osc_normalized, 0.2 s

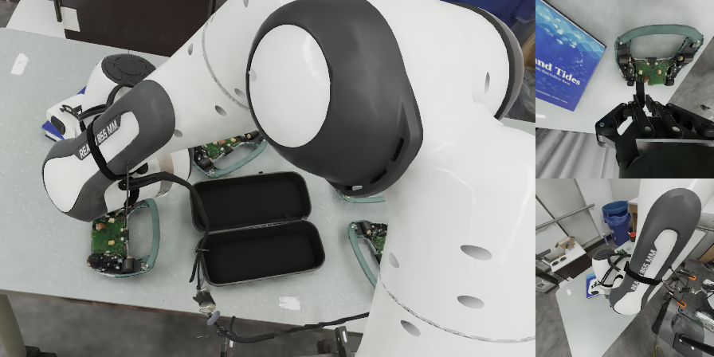R 473 311 84, -1 26 -97, -100 -1 1, 18. Camera 10 199 888, 52 -23 -82, -13 -97 18

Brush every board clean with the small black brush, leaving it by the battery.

[-0.003, -0.027, -0.009, 0.000, 0.000, 0.000, 1.00]
